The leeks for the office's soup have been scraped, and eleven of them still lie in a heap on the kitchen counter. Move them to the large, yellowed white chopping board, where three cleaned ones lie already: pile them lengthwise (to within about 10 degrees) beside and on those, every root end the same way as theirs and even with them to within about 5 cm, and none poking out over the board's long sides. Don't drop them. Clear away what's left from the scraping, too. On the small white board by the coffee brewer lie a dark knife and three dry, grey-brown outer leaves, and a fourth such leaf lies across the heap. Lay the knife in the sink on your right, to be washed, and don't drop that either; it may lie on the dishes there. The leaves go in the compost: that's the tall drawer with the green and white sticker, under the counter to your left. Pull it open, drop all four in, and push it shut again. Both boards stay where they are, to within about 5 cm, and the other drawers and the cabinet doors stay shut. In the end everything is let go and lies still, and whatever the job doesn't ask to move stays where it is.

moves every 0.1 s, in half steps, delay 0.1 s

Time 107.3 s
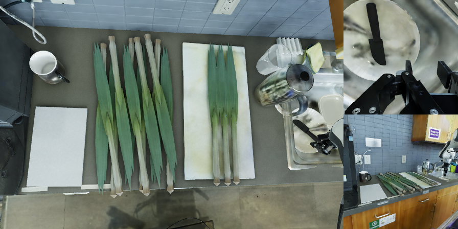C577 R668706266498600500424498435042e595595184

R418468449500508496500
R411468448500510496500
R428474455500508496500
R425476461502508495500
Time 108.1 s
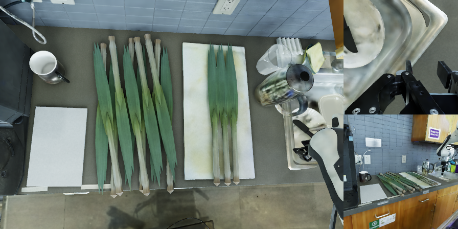C577 R645700261498600499419498441042e582582175

R421488475502510495500
R410490476502512495500
R425490479502510495500
R423490480503510496500
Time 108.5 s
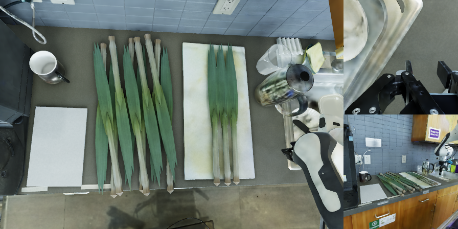C577 R633700260498600499416498445042e577579171

R422490481503510496500
R414490480503512496500
R431490481502508495500
R428490489502508495500
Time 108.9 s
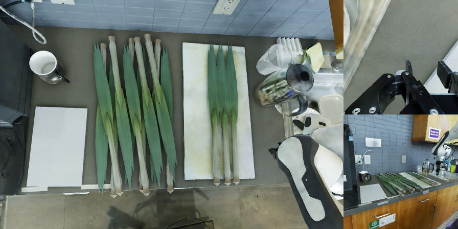C577 R621699260498600498414497449042e573576168

R426492497503508494500
R417494506504510495500
R437496502504508495500
R438496508503508496500
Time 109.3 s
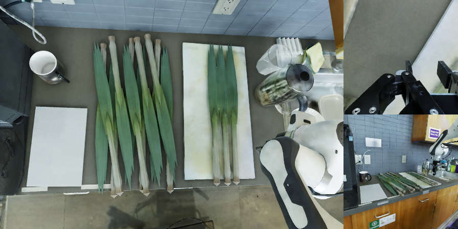C577 R608698262498600499412498453042e570575167

R438498515503508496500
R430500526503508496500
R443500521503506496500
R442502527503506496500
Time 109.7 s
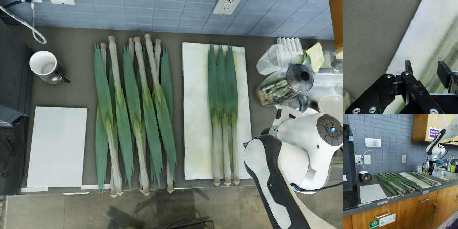C577 R597698266498600499410498456042e567575167

R443502533502508495500
R436504541502508495500
R450504538503508496500
R448508542503508496500
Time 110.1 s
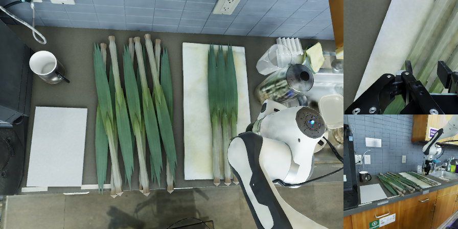C577 R586698270498600499409498459042e565575168

R445510545503508496500
R437510552503508496500
R449508545501506497500
R446510547501506497500
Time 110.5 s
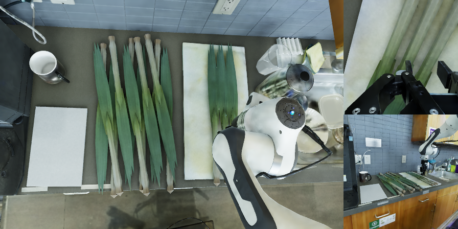C577 R576699275498600500407498462042e563576171

R445510550500508496500
R437510552500508496500
R450508543498506496500
R446508543498506496500
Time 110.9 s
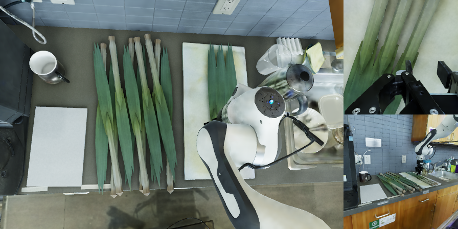C577 R565699282499600501406499465042e561578175

R444508544498508496500
R437508547498508496500
R448508539496506497500
R447508540496506497500
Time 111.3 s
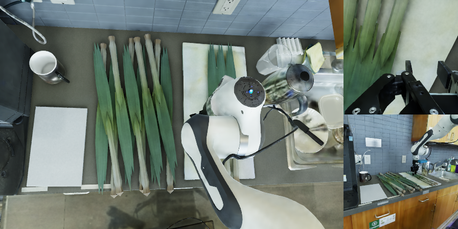C577 R555700287499600501405499469042e559581180

R444508544496508497500
R435508548496508497500
R448508542496506497500
R444510544497506495500
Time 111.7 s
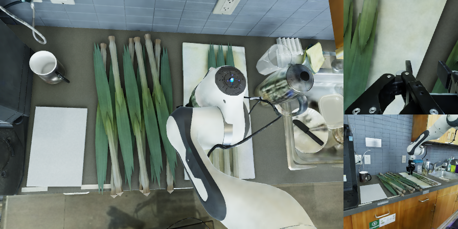C577 R545700293498600501404498472042e557584184

R443510546497508495500
R438510549497508495500
R448508542498506496500
R456510540498506496500
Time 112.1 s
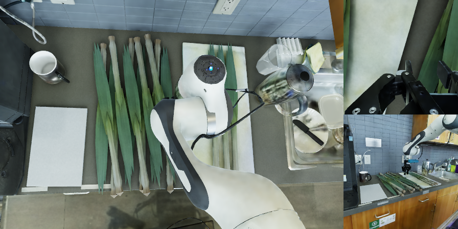C577 R534701299498600501403499475042e554587189

R464508535496506497500
R470508532495506496500
R475506529497504495500
R479508525497504495500
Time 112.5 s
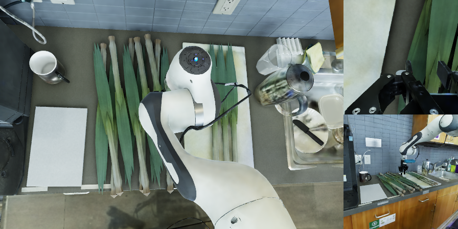C577 R528701303498600501403498477042e551591193

R485508522
R489506517
R491506516
R492506515
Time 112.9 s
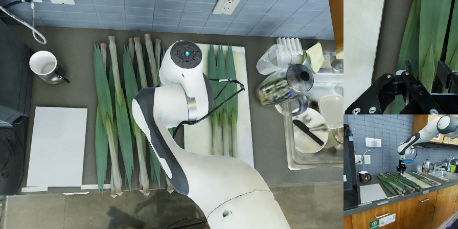C577 R524702305498600501402499478042e550593195

R490506515498502496500
R495506512
R500504509
R503504505
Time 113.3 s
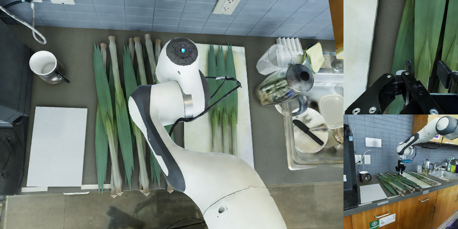C577 R522702306498600501402498479042e549595196

R506504503
R505504502
R505504502
R505504502
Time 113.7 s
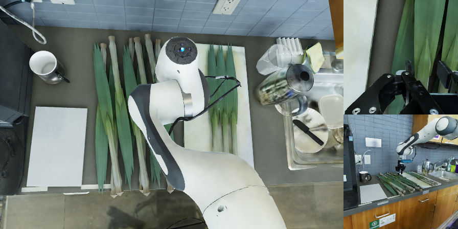C577 R522702306499600500402499479042e549595197

R504504503
hold
hold
hold
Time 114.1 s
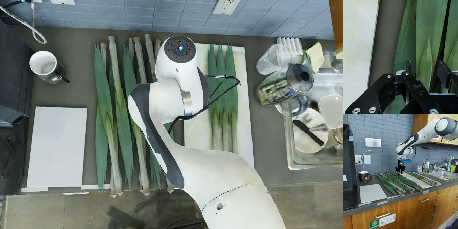C577 R523703307500600500402500479042e549596197

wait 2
R493502508
R485506515500502500500
R487518514
R491528512
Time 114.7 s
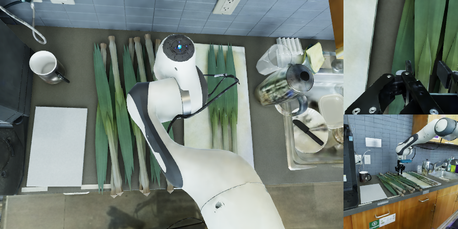C577 R521703308500600500402500480042e548597198

R498532508
R502528508
R502522508
R501520511
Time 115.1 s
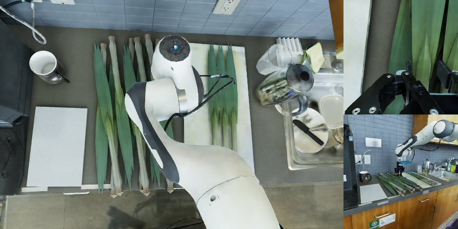C577 R521707307500600498402500480042e548599200

R501520511
R501520511
R501518511506502499500
R501512511507502501500
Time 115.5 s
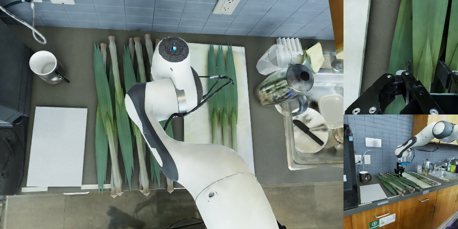C577 R521710307500600497402500480042e548600201

R501508511507500501500
R500504509
R502504508
R502504508
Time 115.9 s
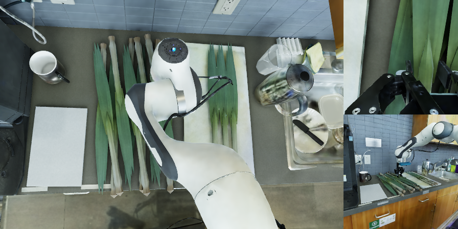C577 R521710308500600499402500481042e548600201

R502504504
R502504499
R502502495
R502500495
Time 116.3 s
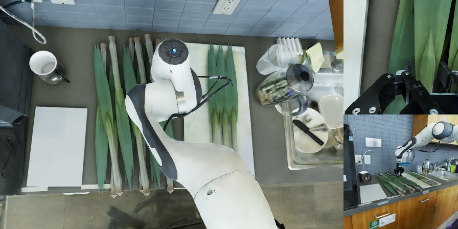C577 R521711309500600501402500481042e547601201

R502498495
R502496495
R501494497
R501494497
R501494497498500501460
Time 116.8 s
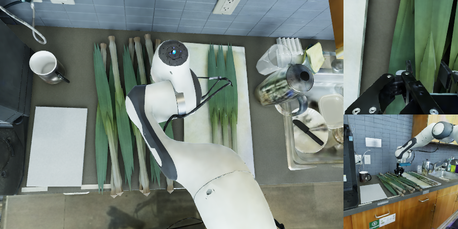C577 R521711309500600501402500481042e547601201

R501496497498500501460
R500496496498500501462
R502500495497500499472
R503500496497500499477
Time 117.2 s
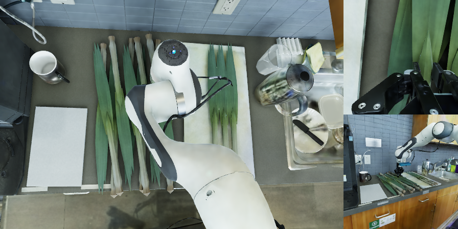C577 R521711309500600501402500480023e547600201

R503500496497500499477
R503500496497500499477
R503500496
R503500496
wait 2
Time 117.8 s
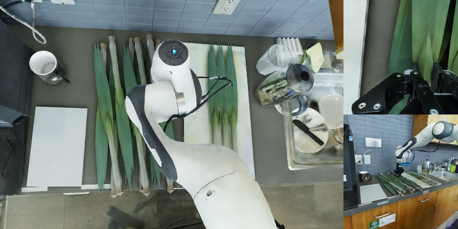C577 R521711309500600500402500480023e547600201

R499472498
R498444501
R501426502501510502490
R503414505504520503490
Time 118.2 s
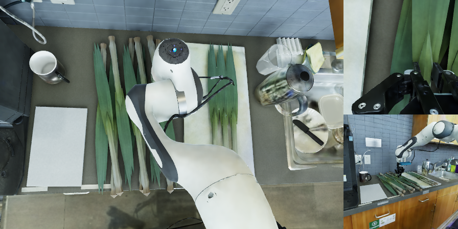C577 R522706307501600498402501481023e548598199

R508434502504536503490
R511458499504548503490
R512480493504554503490
R512494489504556503490
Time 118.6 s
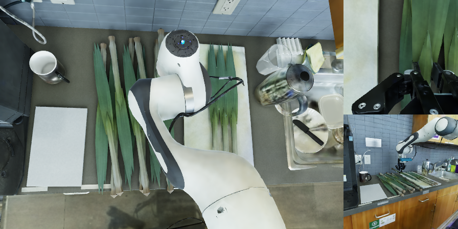C577 R525698307501600499400501499023e548595196

R512498484504558503490
R510494485504560503490
R509492488505560502490
R509490488506560503490
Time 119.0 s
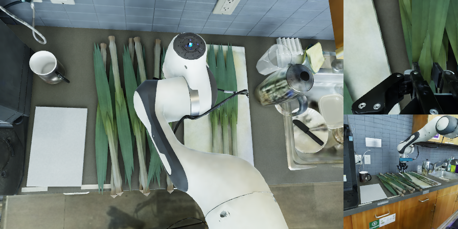C577 R529698304502600497404502527023e548593194

R509492488508560502490
R510492490508560502490
R510492490508560502490
R510492490508560502490
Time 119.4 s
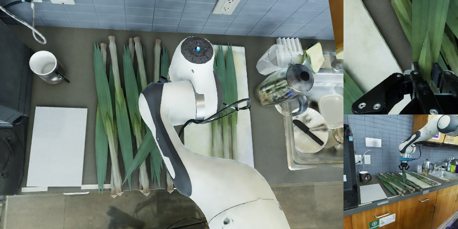C577 R533698301502600496416503554023e549590192

R509494491508560502490
R509494491508560502490
R509494491508560502490
R509494491508560502490
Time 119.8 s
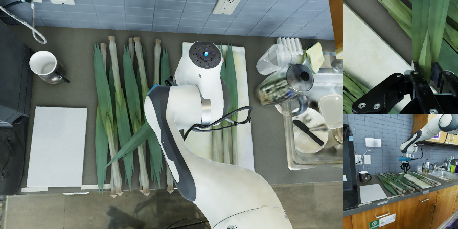C577 R537697298502600496435504576023e549588190

R509494491510560502490
R509494491510560502490
R508494489510560502490
R508494489508560502490
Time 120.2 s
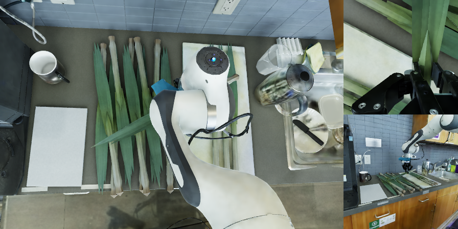C577 R541697295502600496459504591023e549586187

R509494491508560502490
R510496493508558502490
R511496494510558502490
R509496495510560502490
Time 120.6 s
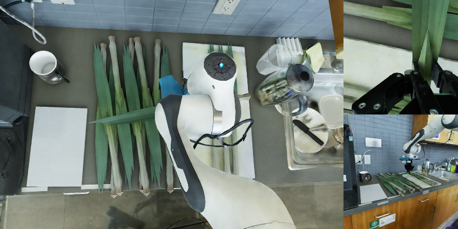C577 R544697292502600496486505599023e549584185

R508496494510560502490
R506496494510560502490
R507496496508560502490
R508496498509560504490
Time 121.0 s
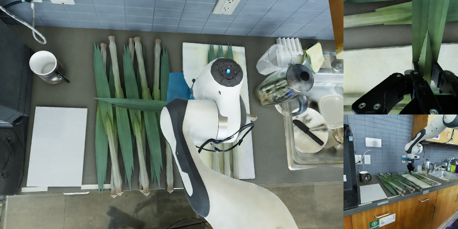C577 R548697290502600496516504599023e549583183

R509496500511558503490
R509496500510558502490
R509496500510560502490
R507496501510560502490
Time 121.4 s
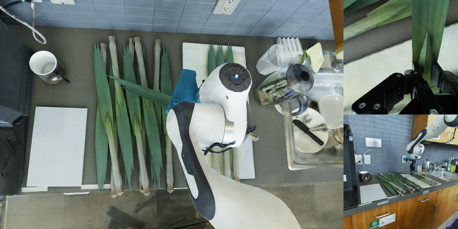C577 R552697288501600496543503590023e550582181

R508496502510560502490
R509496504510560502490
R507496505510560502490
R508496507510558502490
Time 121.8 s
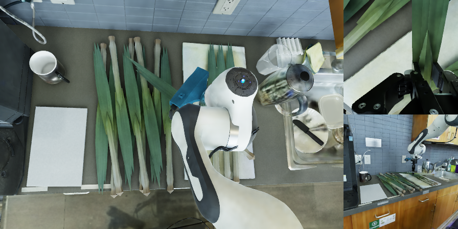C577 R555698286501600496567503574023e550581180

R507496510510558502490
R508496511510558502490
R509496513510560502490
R509496513510560502490
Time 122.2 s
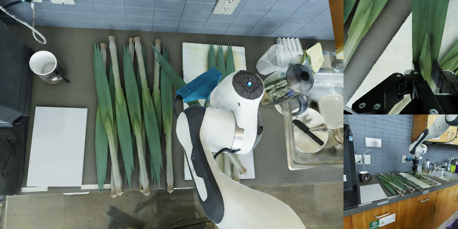C577 R559698284501600495585502552023e550581180

R509498516510560502490
R509498516512560501490
R509500518511558499490
R510502519511556499490
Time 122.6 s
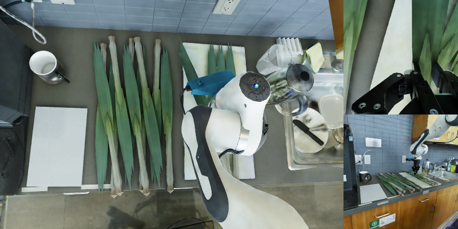C577 R562699284501600495597501525023e550581179

R506512520510544502490e474508507
R501520522510530502490
R500526525511520499490
R499528528510514497490
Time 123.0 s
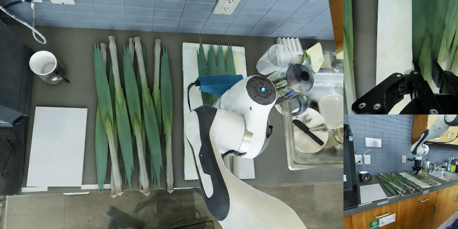C577 R564700283499600496600502508023e548581179

R499528528510512497490e466518521
R499524528510510497490e460520519
R500522530510508497490
R501520531510506497490
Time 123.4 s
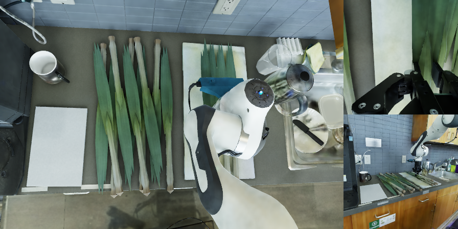C577 R564703282499600496600501503023e545582181

R501516531510504497490
R503510530510502497490e480514513
R501504531510500497490e481510510
R498502530510500497490
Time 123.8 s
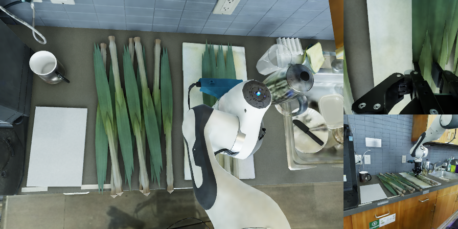C577 R565705282499600496600501501023e543583182

R495500530510500497490
R495502530508500498490
R498502526508500498490
R501502520
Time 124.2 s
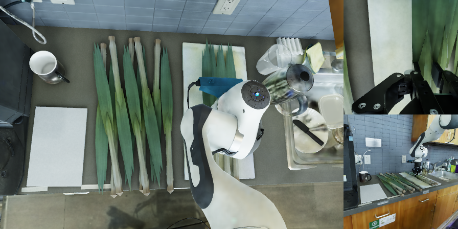C577 R564705284500600498600500501023e542584182

R502500512
R500498509
R500496504
R499496503
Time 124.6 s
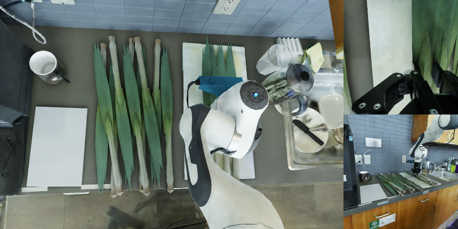C577 R565706286500600500600500501023e541584183

hold
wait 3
R489498497
R482496496498498501490
R482508496
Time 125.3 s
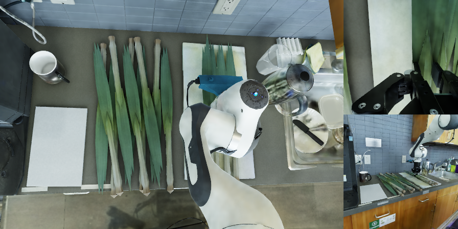C577 R564705286500600500600500501023e540585183

R488520495e469516510
R494532497e463522515
R500540496
R502532495
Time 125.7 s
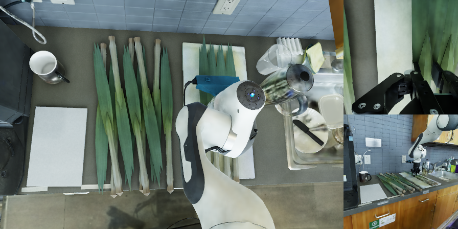C577 R562708286499600500600501502023e538586183

R505520497
R505506502500500500514
R505498504502500499509
R504498503500500500509
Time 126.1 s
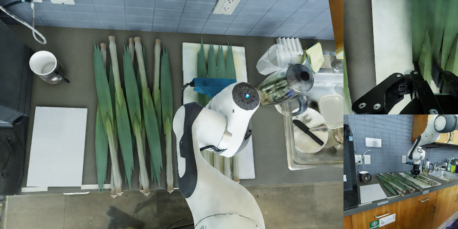C577 R562711286500600499600500502030e536588185

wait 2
R501504497
R501504497
R501504497
R501504497
hold
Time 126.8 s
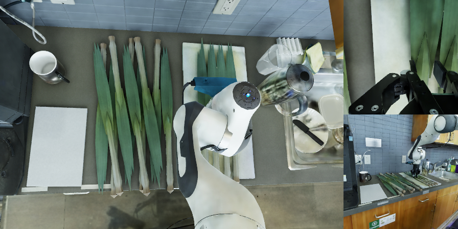C577 R562710286500600500600500502032e536588185

hold
R499478498
R499454498
R499434498e491482471
R497418495e489476463
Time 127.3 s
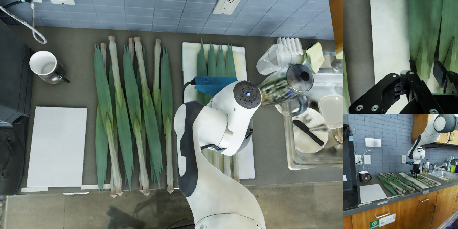C577 R563708287500600499600500502032e535587184

R464432501501498502500
R430454510501494502500
R408474515499494503500e455510488
R429488511e452516494
